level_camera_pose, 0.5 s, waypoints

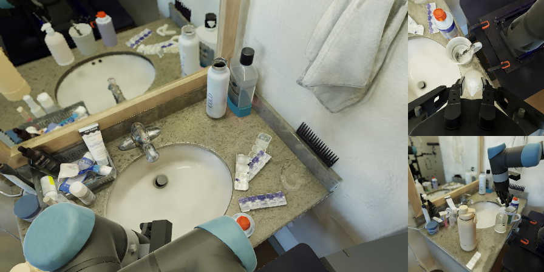R -80 596 70, 31 95 0, 0 0 -100, 32. Camera 806, 1 84 55, 100 -2 0
R480649268531595500500500400032

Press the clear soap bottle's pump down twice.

R480649268531595500500500400000
